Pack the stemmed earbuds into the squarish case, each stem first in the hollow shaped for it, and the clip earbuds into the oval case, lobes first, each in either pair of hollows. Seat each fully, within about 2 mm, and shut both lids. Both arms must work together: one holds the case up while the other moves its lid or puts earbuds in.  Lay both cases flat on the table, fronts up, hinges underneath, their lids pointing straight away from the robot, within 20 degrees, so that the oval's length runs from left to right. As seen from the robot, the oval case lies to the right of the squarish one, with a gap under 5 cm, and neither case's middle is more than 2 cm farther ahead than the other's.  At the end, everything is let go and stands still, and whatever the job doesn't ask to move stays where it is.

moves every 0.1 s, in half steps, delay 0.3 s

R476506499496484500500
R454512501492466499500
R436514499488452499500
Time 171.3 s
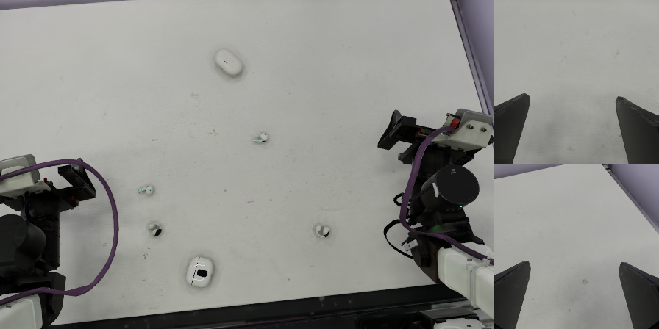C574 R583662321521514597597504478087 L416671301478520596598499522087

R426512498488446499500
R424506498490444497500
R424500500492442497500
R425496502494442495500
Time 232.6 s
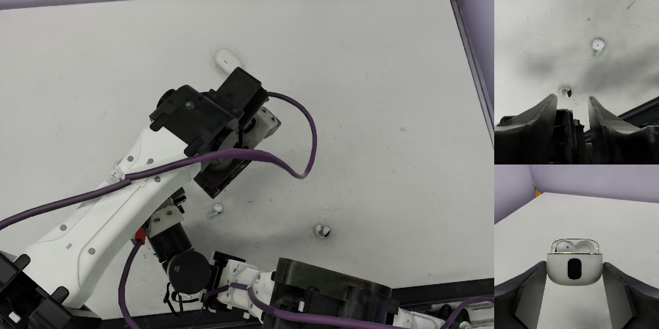C574 R456661294450485585585509552054 L487665290503600509568505427031

R493556475493478491490 L505560494502526500500
R496556479493480491490 L504550496504524500500
R498552484493486491490 L513528505507520495500
R503552488493488491490 L515518508507514493500
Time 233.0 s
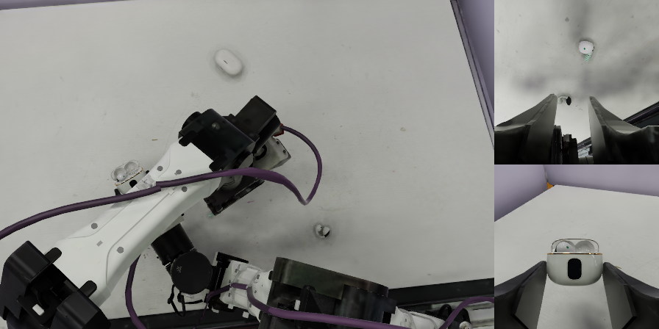C574 R454664291444486581581509558054 L487675285498600503555504417031

R505554488493488489490 L513514509507510493500
R505558488493488489490 L510514505507506495500
R507558491493488489490 L508512505505506494500
R505556488493488489490 L508512503505506494500
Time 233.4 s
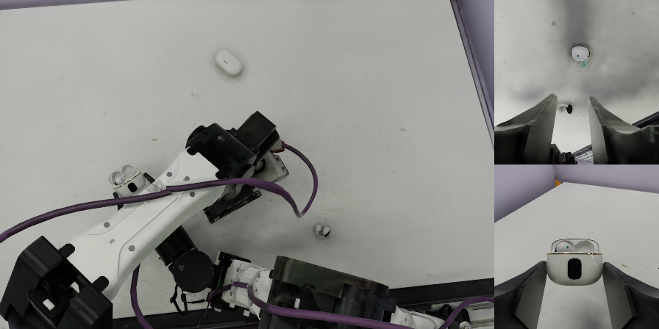C574 R453665291440487579578510561054 L486681283496600502549503413031

R507558489493488489490 L508510503505506494500
R507556489493490489490 L508510503505504494500
R507554489495490489490 L511504507507504493500
R505552487495492489490 L513498509507504493500
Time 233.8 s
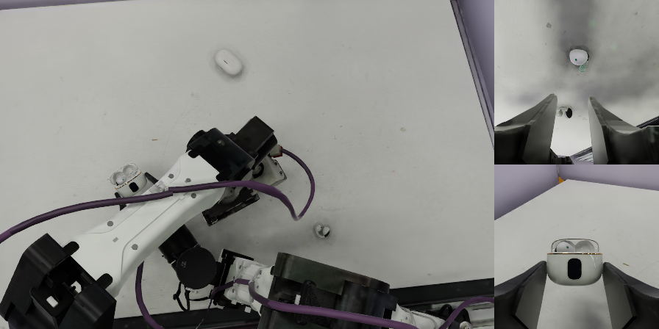C574 R453666291438487577577510563054 L485684282495600501548503412031

R505550487495492489490 L515496510507504493500
R507548487495494489490 L515494510507504493500
R507546487495494491490 L513494509507504493500
R505542488495496491490 L513494509507504493500
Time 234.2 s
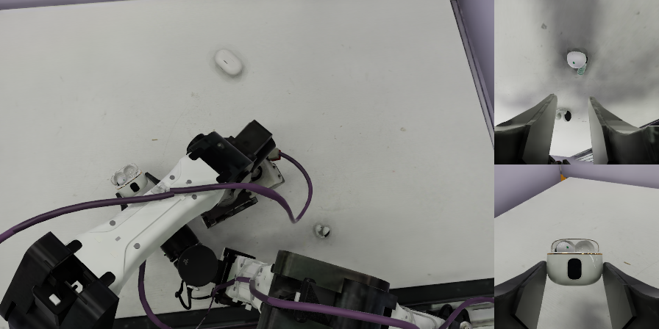C574 R453667291437488576576510565054 L485685282495600500547502412031

R503526492496496496490 L513492507507502493500
R498508496 L510492505505502494500
R498496498 L506492505
R498494500 L502498502
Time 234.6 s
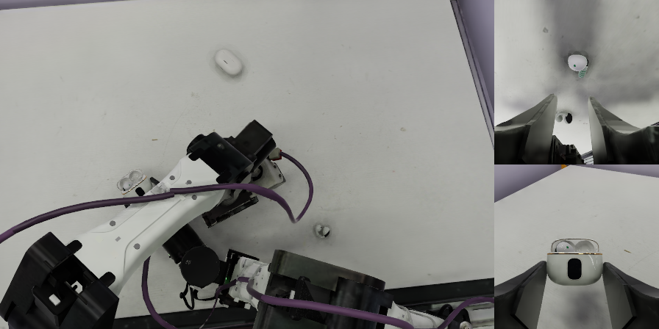C574 R454673290435492575575508566054 L485686282496600501547503412031

R500494500
R500494500
R500494500
R500494500
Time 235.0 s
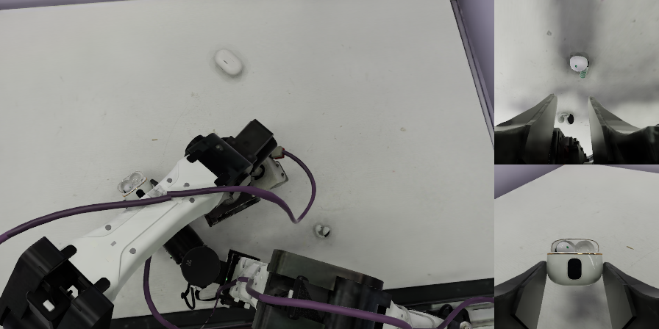C574 R454674289434493575574508567054 L486684283498600504546504411031

R500494500
R500496500
R500496500
R500496502
R500496502
R500496502
R500496500
R500496500
R500496500
R500496500
R500496500
R500496500 L514508503496502516500
R500496500 L525514507493504527500
R500496500 L529514507493506529500
R500496500 L521522496491504531500
R500496500 L503518486489502529500
L501512494491498527500
L498510496494498521500
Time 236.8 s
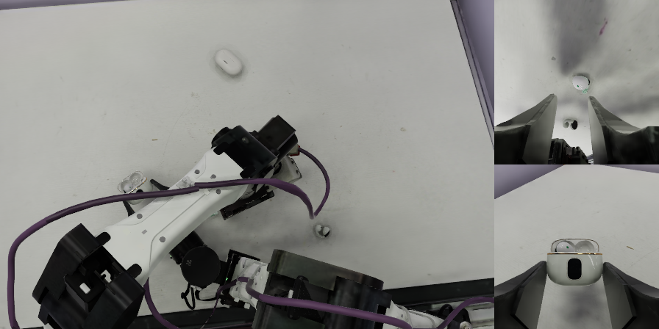C574 R454674289434493575574508567054 L492686286491600503542507410031

R500496500 L493512493496498516500
L491512489497498512500
R500496500 L493516491497498508500
L495522491497498508500
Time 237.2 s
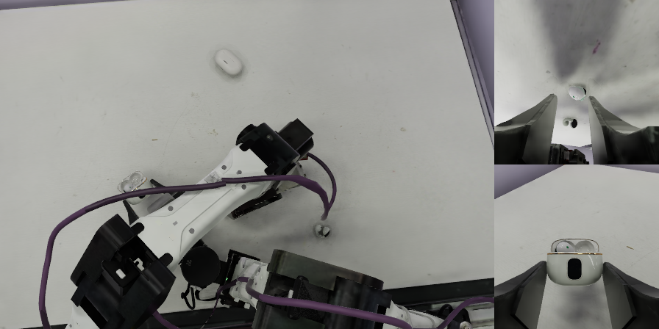C574 R454674289434493575574508567054 L494689286482598500540508409031

L495522491497498506500
L495522491497498506500
L495520491497498506500
L498518496
L498516496
